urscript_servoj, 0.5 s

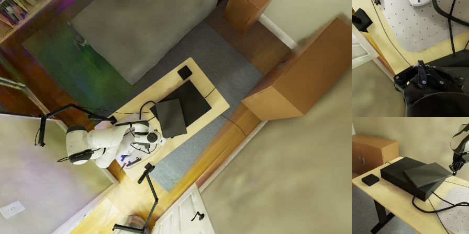R joints 119 -21 45 -161 24 143 -13, 125 340 55, 0 0 -100, -91 41 0, 0. Camera 194 489 1452, -8 6 -99, 60 80 0
servoj([2.0810, -0.3725, 0.7852, -2.8095, 0.4200, 2.4875, -0.2249])
rq_move(255)

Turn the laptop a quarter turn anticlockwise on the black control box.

servoj([2.0295, -0.2941, 0.8270, -2.7974, 0.3725, 2.5517, -0.1896])
